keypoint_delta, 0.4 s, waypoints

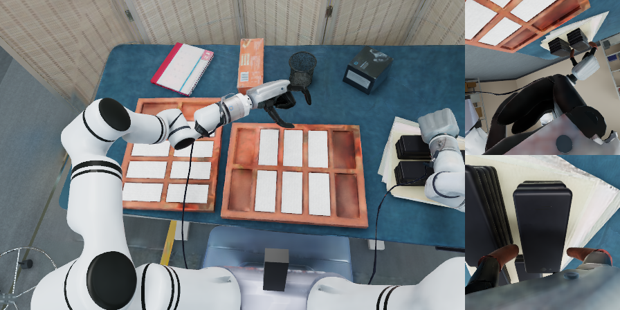R 475 818 408, 26 97 -2, 7 0 100, 65, tips -6 81 134, -13 139 147, -18 83 83, -33 84 73, -48 86 62. L 92 665 436, 77 41 -50, 62 -25 75, 66, tips 12 82 131, 27 138 147, 33 80 94, 46 78 77, 62 74 66. Camera 889, -11 89 44, 99 12 0

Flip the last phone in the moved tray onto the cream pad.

R499478500500499492501499508t500500500i500500500 L500500500504498505496502495t500501500i500499500
